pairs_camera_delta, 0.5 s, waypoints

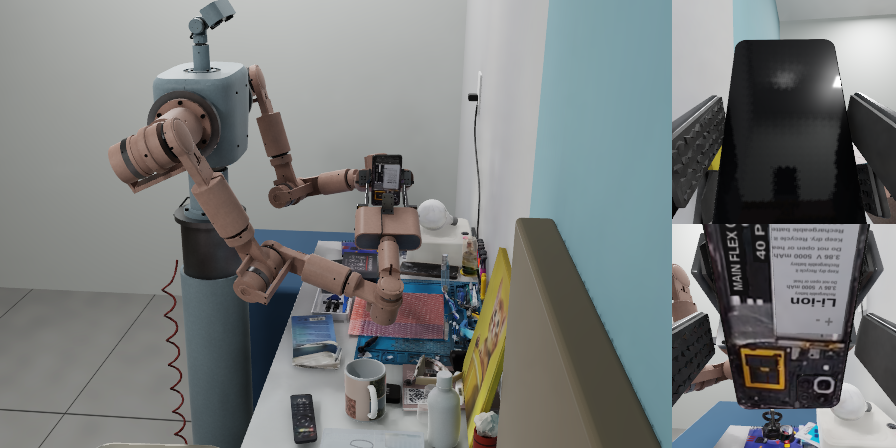R 121 -81 1880, 2 -67 74, 100 2 0, 81. L 123 -120 1873, -1 -5 -100, -100 -1 1, 71. Camera 866, 0 -94 -34

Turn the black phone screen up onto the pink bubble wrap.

R: position x=-11 y=+31 z=-164 rotation rx=-16.8 ry=-0.2 rz=+1.2 grip=+1 | L: position x=+0 y=-2 z=+0 rotation rx=-0.4 ry=+0.1 rz=+0.1 grip=-5
